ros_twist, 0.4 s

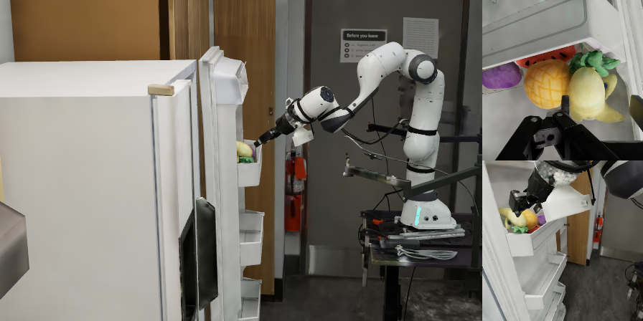R 636 154 496, 73 -28 -62, 38 93 2, 64. Camera 406 2932 1142, 11 -96 -25, -99 -11 0

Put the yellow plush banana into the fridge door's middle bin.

twist: {linear: {x: 0.011, y: -0.003, z: 0.000}, angular: {x: -0.01, y: -0.05, z: -0.02}}
gripper: {position: 0.064}
